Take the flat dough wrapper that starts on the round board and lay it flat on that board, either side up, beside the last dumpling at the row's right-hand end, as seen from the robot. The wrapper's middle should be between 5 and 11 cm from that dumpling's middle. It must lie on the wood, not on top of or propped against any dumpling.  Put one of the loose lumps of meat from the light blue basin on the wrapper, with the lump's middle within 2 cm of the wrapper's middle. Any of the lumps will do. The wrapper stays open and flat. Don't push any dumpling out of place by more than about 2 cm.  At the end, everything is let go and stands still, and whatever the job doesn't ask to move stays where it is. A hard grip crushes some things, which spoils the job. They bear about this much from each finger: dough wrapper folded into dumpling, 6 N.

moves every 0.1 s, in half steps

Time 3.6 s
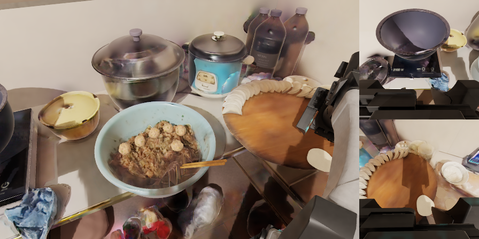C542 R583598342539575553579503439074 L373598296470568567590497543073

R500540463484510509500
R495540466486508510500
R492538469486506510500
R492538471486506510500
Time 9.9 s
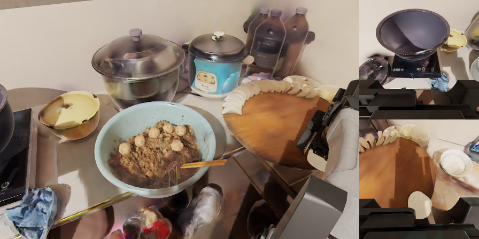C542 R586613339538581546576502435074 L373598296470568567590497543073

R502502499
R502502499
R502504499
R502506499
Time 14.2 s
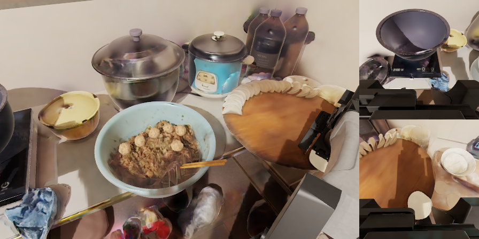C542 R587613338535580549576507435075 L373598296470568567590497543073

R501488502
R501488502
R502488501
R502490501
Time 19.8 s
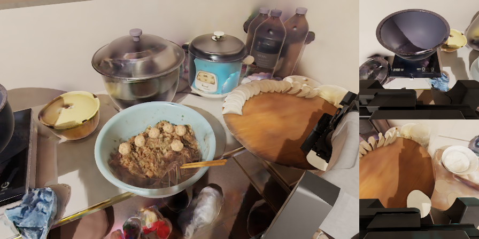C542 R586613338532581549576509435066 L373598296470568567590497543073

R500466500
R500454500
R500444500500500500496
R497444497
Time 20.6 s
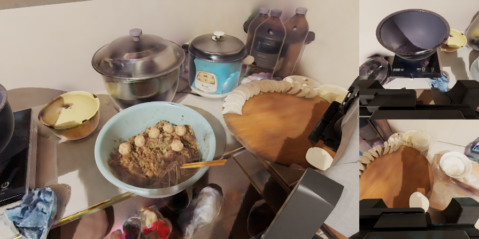C542 R587605338533580550576509435059 L373598296470568567590497543073

R503496503
R504504507501500498516
R505510511501500496516
R505518511500500494507
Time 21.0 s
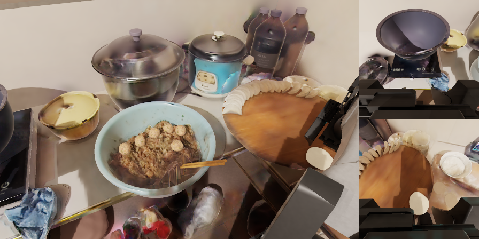C542 R587605338533580550576509435076 L373598296470568567590497543073

R506524513503500495500
R506528513502502493500
R506522515504502493500
R509518516506500492500
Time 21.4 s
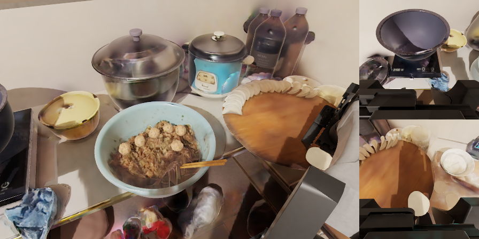C542 R587609338533581548576508435075 L373598296470568567590497543073

R509510516507502494500
R508508514507502494500
R508508514507502494500
R508508512507502494500
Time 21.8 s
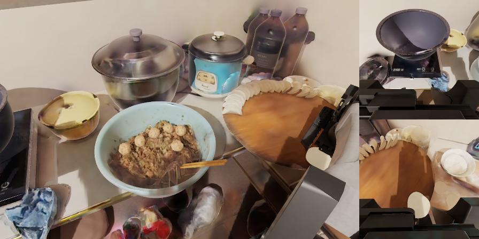C542 R587610339533581549576508435075 L373598296470568567590497543073

R505506511505502495500
R505502511505502495500
R505500511505502495500
R505500511507500494500
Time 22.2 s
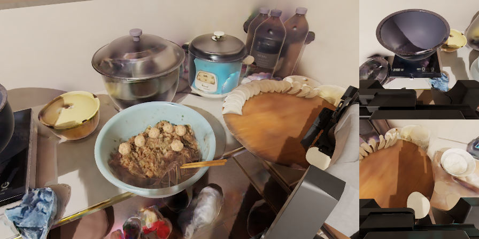C542 R588611339534581549576507435075 L373598296470568567590497543073

R505500511507500494500
R503500510505502496500
R502496506
R501494504
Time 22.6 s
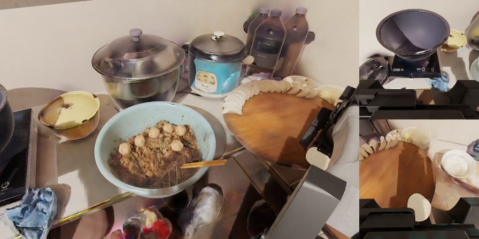C542 R588612340535580550576507435075 L373598296470568567590497543073

R500496500
hold
hold
hold
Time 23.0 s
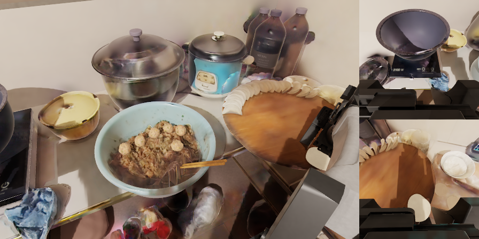C542 R588611340536579550575508435075 L373598296470568567590497543073

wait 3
R498504499
R498504499
R498504499
R498502501
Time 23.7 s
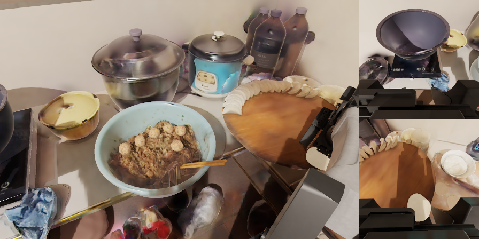C542 R588612340535579550575508435075 L373598296470568567590497543073

R498502501
R498504501
R498504501
R501504502
R501502504
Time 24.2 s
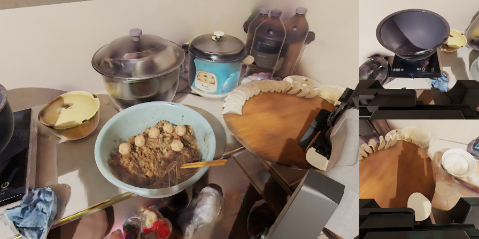C542 R587613340535580550575508435075 L373598296470568567590497543073

R503502503
R503502503
R504502505
R504502505
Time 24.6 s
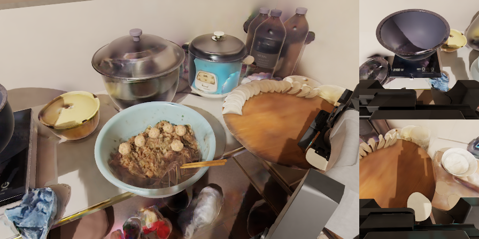C542 R587613340535580549575508435075 L373598296470568567590497543073

R504502505
R503502503
R503502503
R503504503
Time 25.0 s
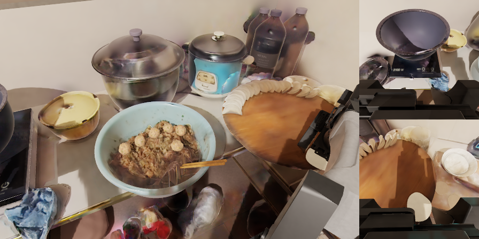C542 R587614340535579550575508435075 L373598296470568567590497543073

R503506503
R503506503
R500500500
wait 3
R500502500
R500504500
R500504500500500500494
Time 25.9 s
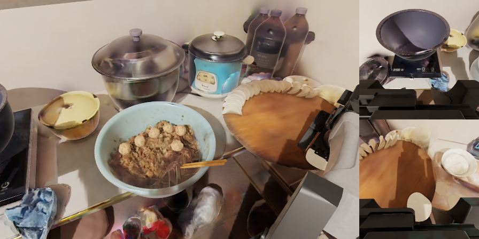C542 R587614340535579550575508435075 L373598296470568567590497543073

R500504500500500500494
R500504500
R500504500
R500504500
R502504499
R500504500
R500504500
hold
hold
R500504500
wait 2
R500494500
R502486499
R502472499
R500456500
R500438500
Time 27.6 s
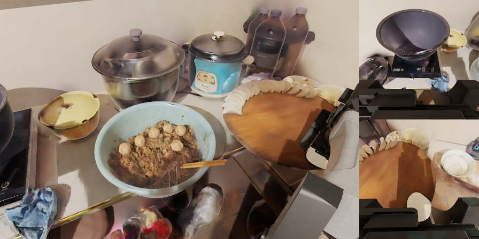C542 R587613340536579550575508435070 L373598296470568567590497543073

R499426498
R496432495
R492442492495500505500
R491466488493500506500
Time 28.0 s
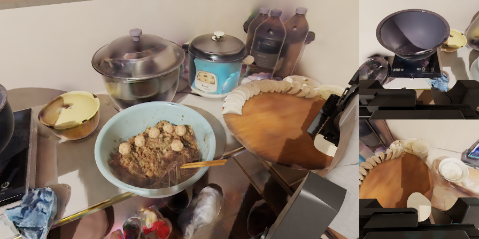C542 R589601341538576552575507435070 L373598296470568567590497543073

R488482487493500506500
R488494487493500506500
R491492490495498505500
R492490494495498505500
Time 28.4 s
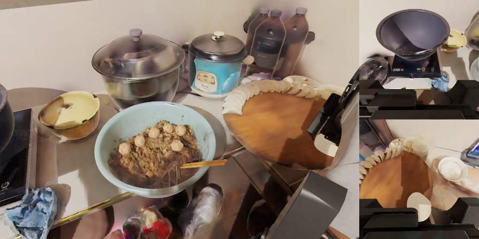C542 R588601341537577551575507434070 L373598296470568567590497543073

R492488494
R495490495
R495492497
R498498499
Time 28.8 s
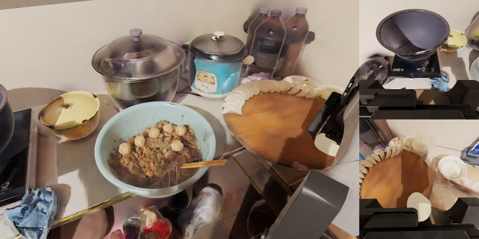C542 R588600340536579550575507434070 L373598296470568567590497543073

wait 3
R501498504
R499498504
R499498502
R509498518
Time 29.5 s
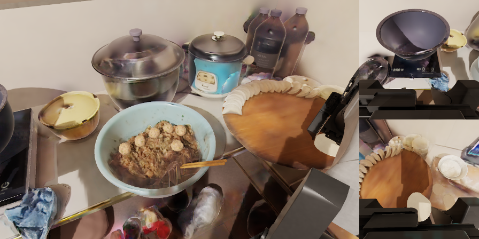C542 R587600340535579549575507434070 L373598296470568567590497543073

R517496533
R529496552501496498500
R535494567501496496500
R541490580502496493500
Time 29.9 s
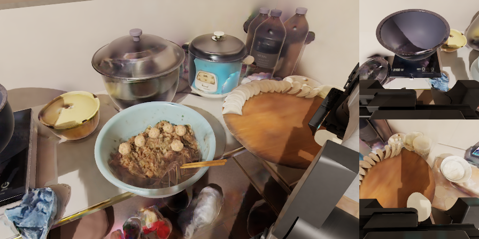C542 R590601346532582547576507436070 L373598296470568567590497543073

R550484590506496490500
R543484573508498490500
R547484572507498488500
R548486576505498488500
